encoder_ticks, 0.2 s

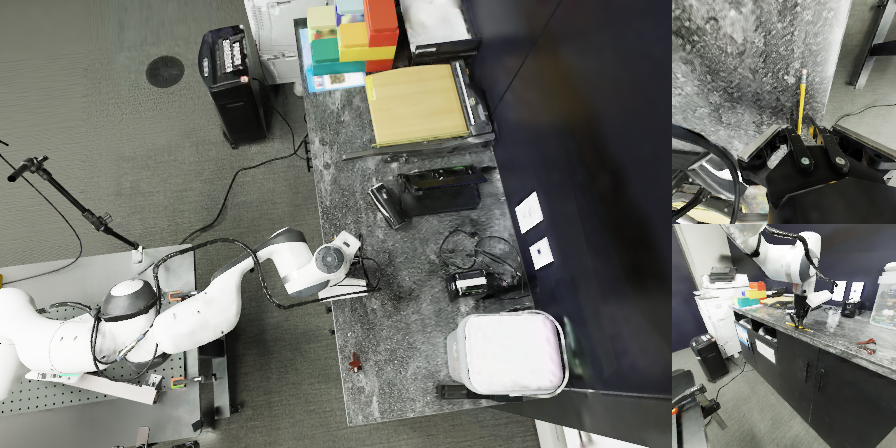R joints -8 76 42 -46 -36 120 -74, 805 181 18, 10 18 -98, -99 -5 -11, 26. Camera 768 -132 1427, 3 30 -95, 100 -10 0
1957,2917,2528,1527,1638,3411,1208,26

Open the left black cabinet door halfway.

1951,2908,2529,1515,1637,3411,1211,26
